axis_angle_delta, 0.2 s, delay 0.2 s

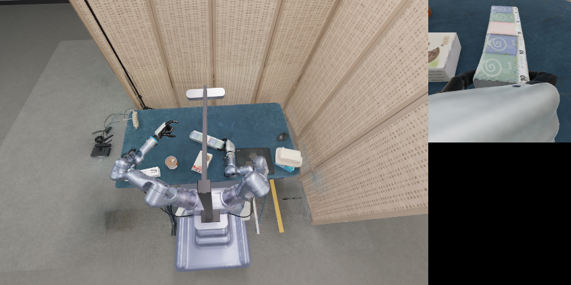R 440 -95 57, 39 78 -49, 90 -44 1, 65, tips 1 88 127, -9 141 145, -18 87 88, -34 86 78, -51 86 70. L 452 201 300, -13 -98 17, 99 -14 -4, 94, tips -8 76 135, 0 156 141, 15 85 91, 30 85 78, 46 87 67. Camera -184 -21 1300, 46 -2 -89, -5 -100 0

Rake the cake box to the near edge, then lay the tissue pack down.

right position: -0.4 -0.4 -2.7; rotation: -0.89 0.46 -0.03 4.8; gripper: 9.9; thumb: 0.0 -0.1 0.1; index: 0.0 0.0 0.0
left position: 0.0 0.0 0.0; gripper: 9.9; thumb: 0.0 0.0 0.0
